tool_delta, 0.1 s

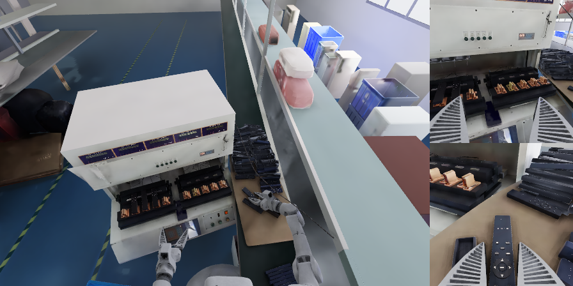R 245 1296 706, -54 57 62, 75 0 66, 52. L -232 1063 389, 1 35 94, 100 1 -1, 119. Camera 1322, -2 72 69, 100 2 0

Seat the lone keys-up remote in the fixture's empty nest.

R500501502499500501460 L500500500
